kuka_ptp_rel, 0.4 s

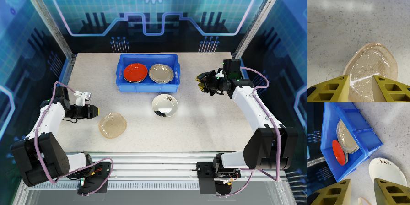R joints 1 82 64 -30 -29 61, 380 -221 194, 58 49 -66, -50 -42 -76, 27. L joints 19 75 46 -48 34 16, 256 294 99, 35 -47 -81, -11 -88 46, 28. Camera -113 0 846, 50 0 -87, 0 -100 0

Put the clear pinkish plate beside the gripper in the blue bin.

R: GRIP(28.0)
L: PTP_REL {A1 6.36, A2 2.99, A3 -0.89, A4 -2.50, A5 0.23, A6 7.14}
L: GRIP(28.2)
